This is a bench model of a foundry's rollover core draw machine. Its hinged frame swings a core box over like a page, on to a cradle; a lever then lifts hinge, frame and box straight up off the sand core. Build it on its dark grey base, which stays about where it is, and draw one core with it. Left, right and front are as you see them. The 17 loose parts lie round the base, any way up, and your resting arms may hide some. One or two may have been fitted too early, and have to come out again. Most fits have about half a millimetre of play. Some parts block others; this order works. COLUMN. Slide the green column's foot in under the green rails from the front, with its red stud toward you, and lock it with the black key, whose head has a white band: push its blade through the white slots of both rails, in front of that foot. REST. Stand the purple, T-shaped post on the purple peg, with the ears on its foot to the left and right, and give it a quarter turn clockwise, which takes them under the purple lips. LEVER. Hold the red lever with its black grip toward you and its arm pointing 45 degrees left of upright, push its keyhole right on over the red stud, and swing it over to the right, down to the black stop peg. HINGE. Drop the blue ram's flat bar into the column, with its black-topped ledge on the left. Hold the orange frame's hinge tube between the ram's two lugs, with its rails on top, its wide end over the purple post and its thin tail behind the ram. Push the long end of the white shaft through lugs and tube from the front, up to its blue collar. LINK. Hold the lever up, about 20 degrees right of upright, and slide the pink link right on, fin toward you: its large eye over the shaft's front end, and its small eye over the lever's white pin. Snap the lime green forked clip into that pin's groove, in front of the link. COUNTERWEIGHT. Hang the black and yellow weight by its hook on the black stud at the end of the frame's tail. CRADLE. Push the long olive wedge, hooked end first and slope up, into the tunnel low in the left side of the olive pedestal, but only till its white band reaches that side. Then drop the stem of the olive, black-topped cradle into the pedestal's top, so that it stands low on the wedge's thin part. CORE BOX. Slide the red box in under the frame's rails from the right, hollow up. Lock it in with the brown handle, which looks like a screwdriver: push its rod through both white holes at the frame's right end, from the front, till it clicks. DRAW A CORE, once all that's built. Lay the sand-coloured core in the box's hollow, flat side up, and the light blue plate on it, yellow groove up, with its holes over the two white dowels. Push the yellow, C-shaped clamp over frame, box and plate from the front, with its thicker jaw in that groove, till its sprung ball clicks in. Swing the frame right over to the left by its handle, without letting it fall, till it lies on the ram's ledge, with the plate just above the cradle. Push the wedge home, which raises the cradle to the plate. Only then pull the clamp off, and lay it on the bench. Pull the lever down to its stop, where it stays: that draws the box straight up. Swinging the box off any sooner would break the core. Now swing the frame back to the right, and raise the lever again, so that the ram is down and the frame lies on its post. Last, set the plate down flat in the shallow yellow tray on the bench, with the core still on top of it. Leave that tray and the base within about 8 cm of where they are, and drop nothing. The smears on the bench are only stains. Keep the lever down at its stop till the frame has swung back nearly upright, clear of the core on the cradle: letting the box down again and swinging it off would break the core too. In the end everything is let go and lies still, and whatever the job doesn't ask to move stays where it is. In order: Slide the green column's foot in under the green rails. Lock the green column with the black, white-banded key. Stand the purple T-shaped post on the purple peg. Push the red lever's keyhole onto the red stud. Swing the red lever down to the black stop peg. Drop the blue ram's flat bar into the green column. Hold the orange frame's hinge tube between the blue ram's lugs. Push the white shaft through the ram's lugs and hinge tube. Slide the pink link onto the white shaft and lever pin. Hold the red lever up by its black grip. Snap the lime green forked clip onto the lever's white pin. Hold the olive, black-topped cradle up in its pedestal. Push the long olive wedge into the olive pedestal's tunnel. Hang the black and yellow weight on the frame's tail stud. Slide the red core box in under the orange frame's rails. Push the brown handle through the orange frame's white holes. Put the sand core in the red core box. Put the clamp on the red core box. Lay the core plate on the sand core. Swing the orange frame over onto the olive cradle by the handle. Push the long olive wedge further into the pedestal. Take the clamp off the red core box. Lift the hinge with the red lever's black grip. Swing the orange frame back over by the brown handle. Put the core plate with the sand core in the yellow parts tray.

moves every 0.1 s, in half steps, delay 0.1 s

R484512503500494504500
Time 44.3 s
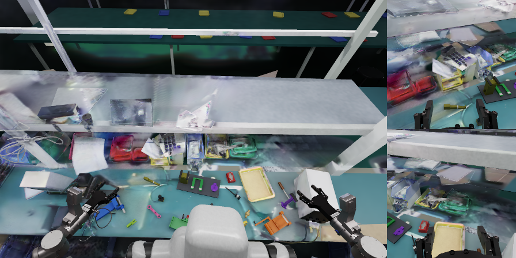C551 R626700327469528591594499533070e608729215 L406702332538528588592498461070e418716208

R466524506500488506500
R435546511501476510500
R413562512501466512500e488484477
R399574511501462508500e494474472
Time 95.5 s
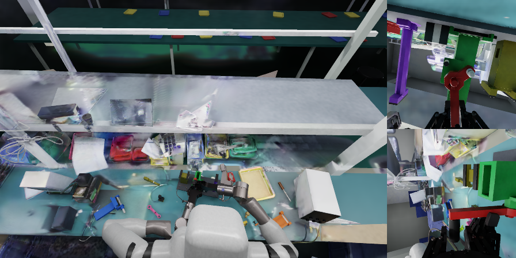C551 R500751353410534528533594492019e606749273 L506765360525526593404521520013e408735291

R498500500500500500482
R498502500500500500484
R498502500500500500484
R498502500500500500484
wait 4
L500500500500502500514
L500500500500502500510
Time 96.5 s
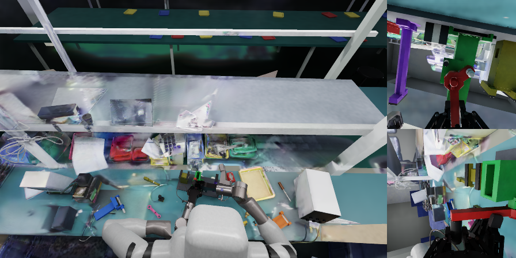C551 R499751353410534528533594492017e605750273 L506765360525526593404520520014e408735291

L500498500500500500508
hold
hold
hold
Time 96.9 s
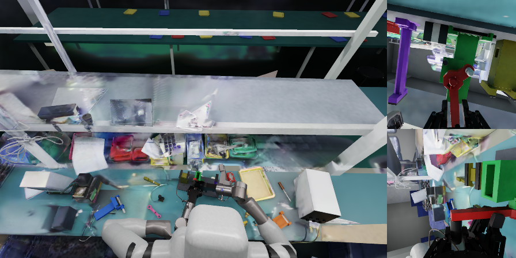C551 R499751353410534528533594492017e605750273 L506765360525526593404520520022e407735291

L497496482
L492492465
L489492453
L489494451e485504459
L494498470e490506467
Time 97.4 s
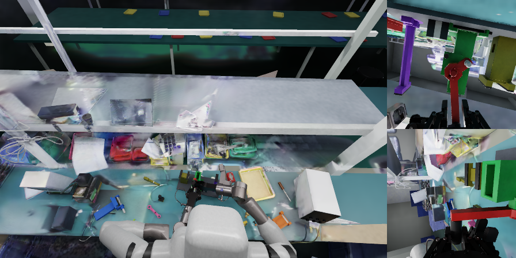C551 R499751353410534528533594492017e605750273 L504762352526525593404520521022e406735288

L495504488
hold
hold
hold
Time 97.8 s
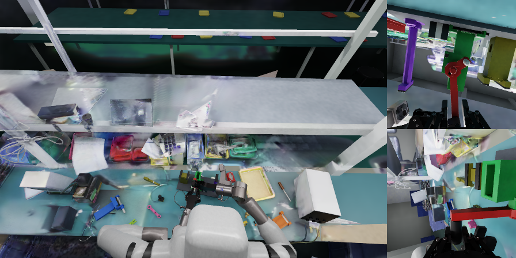C551 R499751353410534528533594492017e606750273 L504763351525526593404520520022e404735284

hold
R520498495 L485508487497502492500
R537496491 L470514476493504484500
R559504486 L437528454482508473505
R571512483 L414534440475510464505
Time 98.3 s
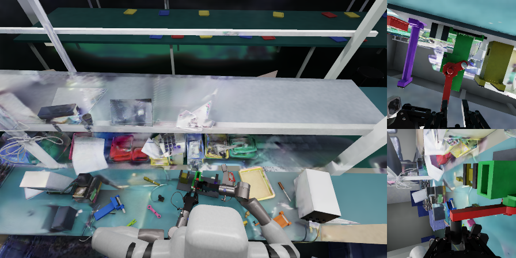C551 R506750351410533528532594493017e610748269 L499764346533527590409535523024e397726279

R575526483 L389538434469506462509
R573536483 L381536434467504460507e439348432
R565552483e518486449 L374530441463500460510
R559560486e509492453 L366526443457496461507e479342453
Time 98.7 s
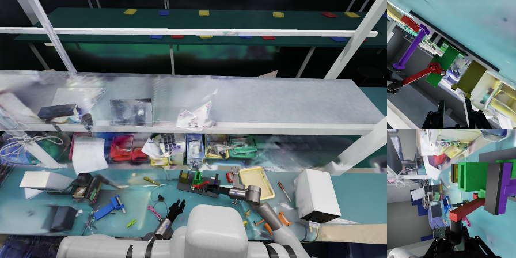C551 R520756348410533528533594494017e618743261 L479771333547536581425564515035e385699268

R547570489495502492490 L352518450451490459511e495336460
R539578489493502484490 L342514453445486460508e510342467
R526584492492500478490 L339506465443482462510e520354475
R514588495492500476490 L346502477444478468507e527380482
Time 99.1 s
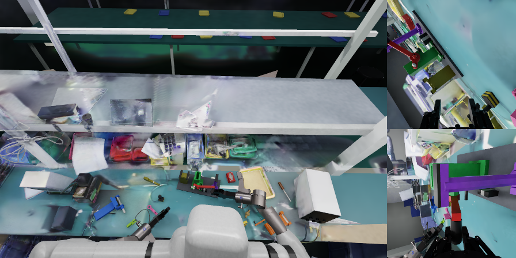C551 R529771346414543527542590491017e618742256 L454775324554549568447583482047e384675262

R496576498497500486490 L365504487451478481510
R484572499498500494490 L379506490451478483507
R478560500e483514509 L381504496451474483509
R476544502e487512511 L384504502451472485506
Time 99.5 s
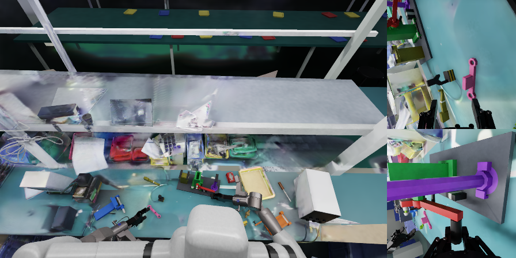C551 R527785346417550527549587489017e616744257 L429776321552564556468575443058e389659260

R480530503 L388506506453470487508
R484520501 L388506508455466489506e506486524
R490508501 L390508510455464489506e502494530
R494502500 L392510510455464489500
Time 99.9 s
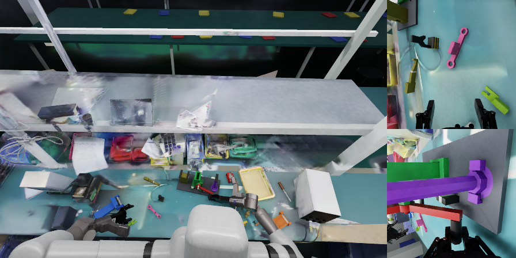C551 R525790347417550526549587489017e614746258 L407777322548576543494552415067e390656263

R496500500 L397510513459460487500
R496502500 L401514513461458487500
R496502500 L403518513463456487500
L405520515465456486500
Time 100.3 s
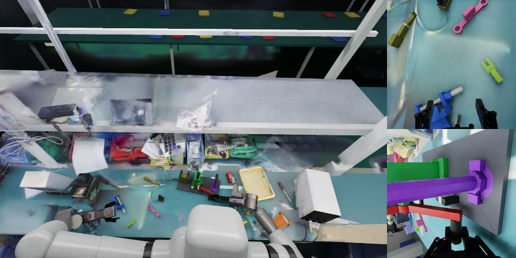C551 R525790347417550526548587489017e614746258 L387779326545582535528524407069e389659269

L407520515469456486500
L409520518473454486500e477560492
L433516513481466489500e481552483
L453510515491476493500
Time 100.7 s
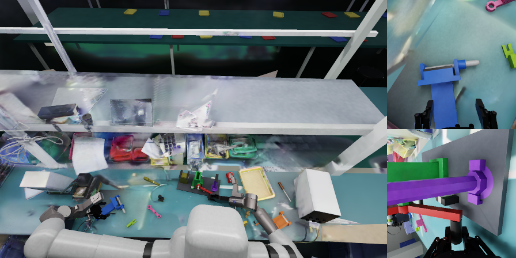C551 R525790347417550526548587489017e614746258 L371783328543585531556502417069e386667271

Re508494503 L477504512498488498500
Re508494503 L492502505
hold
hold
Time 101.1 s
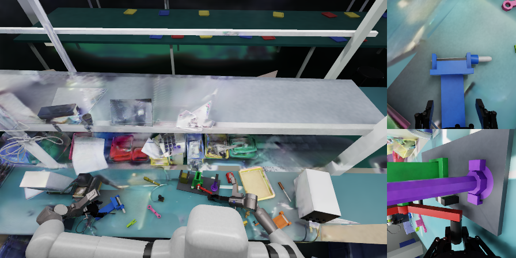C551 R525790347417550526549587489017e614745259 L368784330542584533560501420069e385670270

hold
R500498500500500500514 L508490499490502501500
R500498500500500500513 L516478501480504503500
R514488495500500500511 L529462508467510512500
R529480486 L537454507455514519500
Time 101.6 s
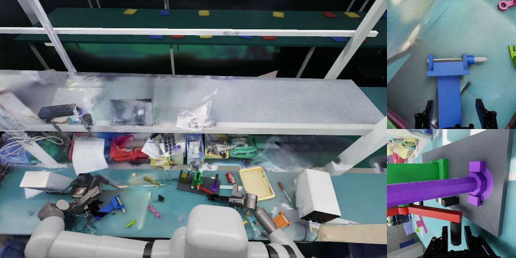C551 R525789347417549527548587489028e616744257 L370780328539590518558491419069e387666273

R559470488508504497500 L541452519454516527500
R578460491516506495500 L542462521454516535500e523466543
R598456503531510488500 L542478529463514543500e523478544
R609452512545514483500 L543490543473510548500
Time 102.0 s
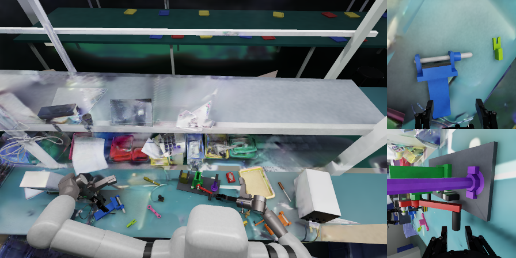C551 R539781348420547538550586498028e624735250 L376773332514598485556479420069e392658282

R613452510546508477500 L539508547486506551500
R613454504544502473500 L537526548494504553500e514520557
R613452510542494469500e525434458 L534530534501500538500e496538534
R611456510538488465500e518446467 L536530530508498522500
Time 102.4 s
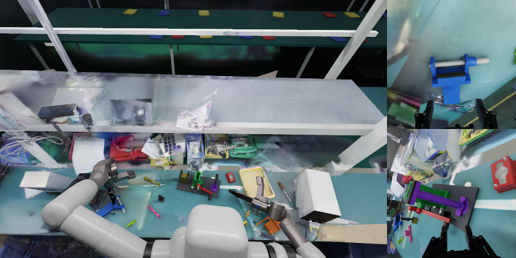C551 R562770351429544556564572525028e632721240 L382775341479595479560496420069e396658292

R607456515534486464500 L517518513505498512500
R603458515527484462500 L510508499
R577468511518486471500 Le481526485
R555478510512488477500 Le477532480
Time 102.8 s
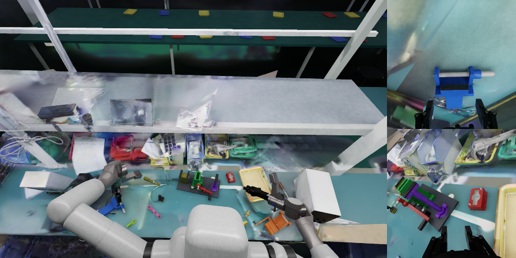C551 R581761354434548558575548546028e635713237 L383777343472594481560501420069e395661294

R524492504505494488500 L508504499
R508498501 L504502500
hold
hold
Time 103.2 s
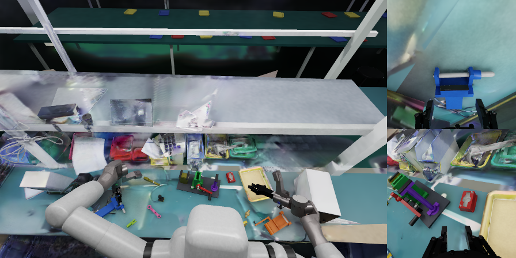C551 R585760355435550557576543549028e636711238 L384778343474595481560501420069e393664292

hold
hold
hold
hold
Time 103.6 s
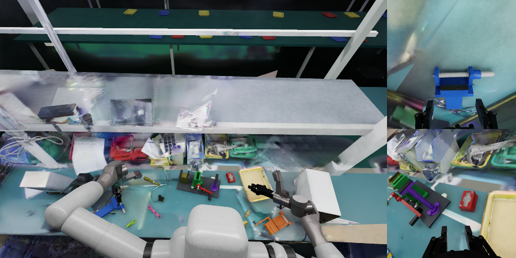C551 R585760355435550557576543549028e636711238 L384778343474595481561501420069e393665292

hold
L496514498
L492528495
L487540489
L487544489e483542493
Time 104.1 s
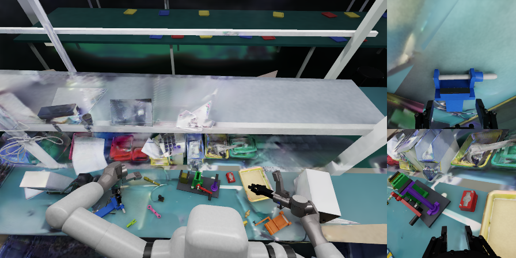C551 R585760355435550557576543549028e636711238 L383782342474595481560501420069e392667292

L489540489e483544491
L493538490
L496520496498500498460
L498506498498500498460
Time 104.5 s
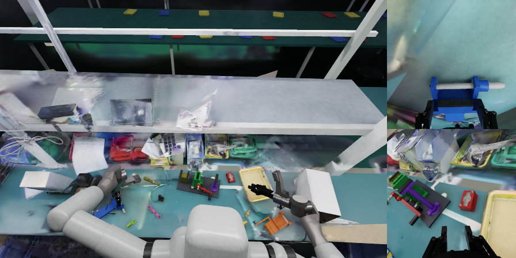C551 R585760355435550557576543549028e636711238 L381789340474595480561500420057e390673291

L500500502500500500460
L500500502502500500460
L500500502500502500460
L500500502500502500460
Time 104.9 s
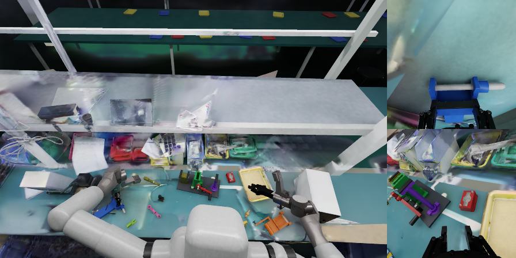C551 R585760355435550557576543549028e636711238 L381789340474595480561500420056e390673292

hold
hold
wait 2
L500480500
L500462500
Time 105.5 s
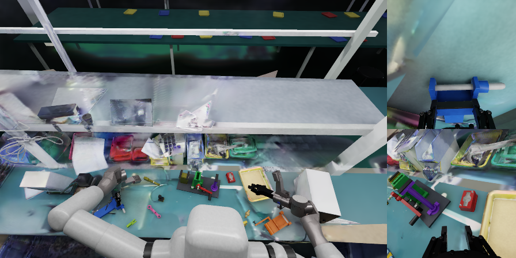C551 R585760355435550557576543549028e636711238 L381788340474595480560500420056e390672290

L508446499502494496490
L514440497503490492490e485492453
L538430493508482473490e477502427
L561426490511472457490
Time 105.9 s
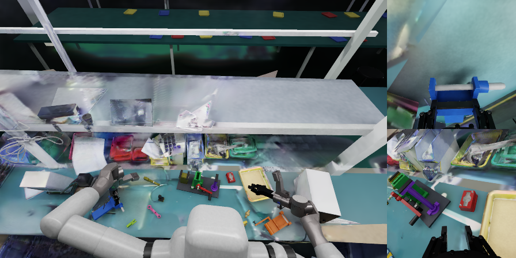C551 R585760355435550557576543549028e636711238 L384776338484597479566495425056e388671282

L576420499515474451490
L582418504518476449490
L593418510520482444490e500482436
L603414513522486440490e508458447
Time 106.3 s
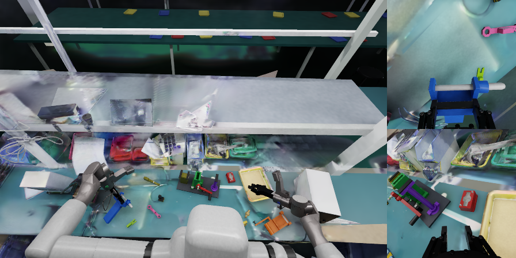C551 R585760355435550557576543549028e636711238 L403762337525596489571474435056e385672267

L589418514520492446490
L595426513520496446490
L603430517520502446490
L606434521522506448490
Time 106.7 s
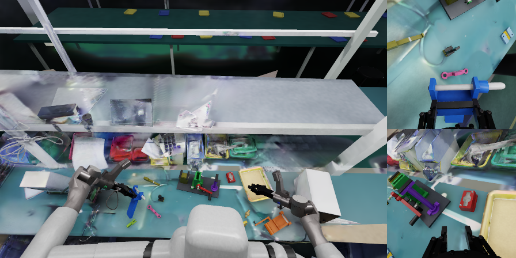C551 R585760355435550557576543549028e636711238 L423746340561579503560457432056e385669260

L612438524523512450490e494518502
L612442524523514452490e491532515
L614446528521518456490
L617448532521522458490
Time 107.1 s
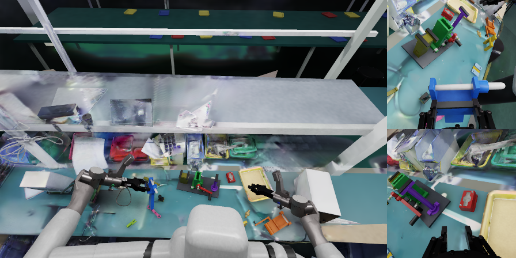C551 R585760355435550557576543549028e636711238 L446734345584554507538452421056e384678263

L621446538525526462490
L619448542528526464490
L619452546528530468490
L620456550528532474490e558642612
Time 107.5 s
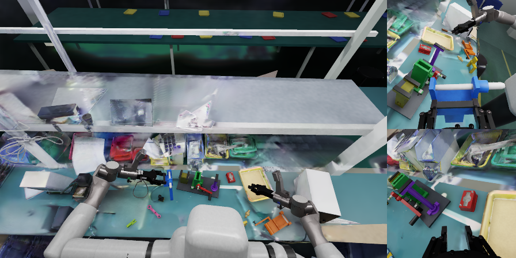C551 R585760355435550557576543549028e636711238 L469727353594533497510461408056e387701276

L620460558531532480490e571600625
L618466560533532486490
L607484563536528497490
L595500566538526505490
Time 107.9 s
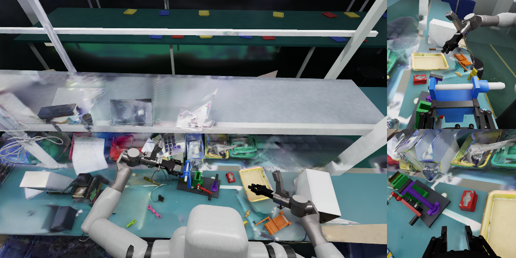C551 R585760355435550557576543549028e636711238 L492723365594528483487484402056e398714299

L568504551530518506490e546460581
L543508539523510508490
L517504521512504505490
L506496506
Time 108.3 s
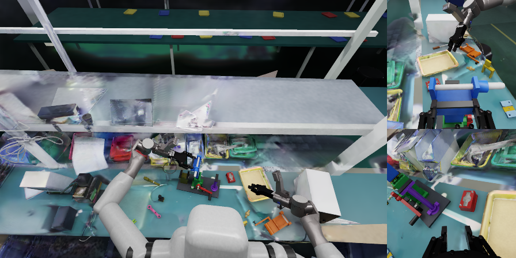C551 R585760355435550557576543549028e636711238 L502725373591536480479499402056e406710311

hold
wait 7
L502510498
L502520496
L502522496
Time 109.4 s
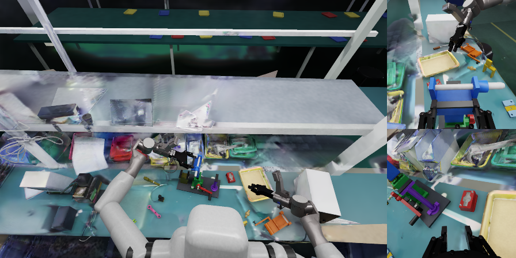C551 R585760355435550557576543549028e636711238 L502726373592535480479500402056e406709312

L500516496e494484500
L500512498e492478503
L498514500
L500514500
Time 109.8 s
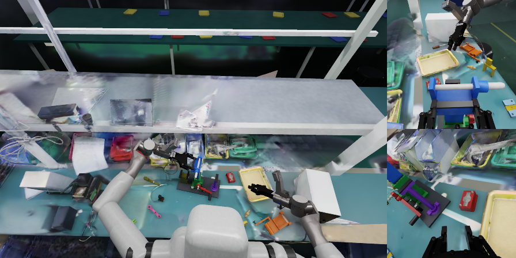C551 R585760355435550557576543549028e636711238 L503728372591535480478500402056e405708312

L500512500
L500516500e498488502
L500518500e498484504
L498514500
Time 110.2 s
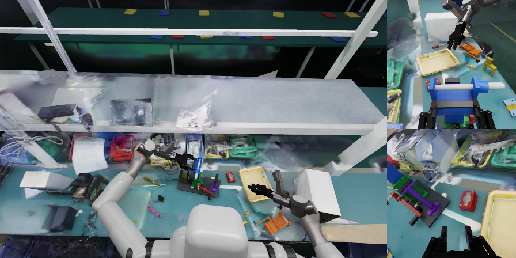C551 R585760355435550557576543549028e636711238 L503731372591535480478500402056e405707312

L498504500
hold
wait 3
L500520500
L500538500
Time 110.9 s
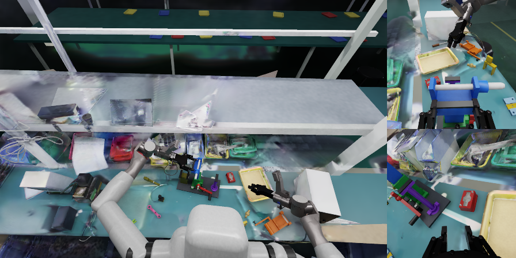C551 R585760355435550557576543549028e636711238 L502731372592535480478500402056e405707312

L500562500
L500576500
L500582500
L500582500498500498490
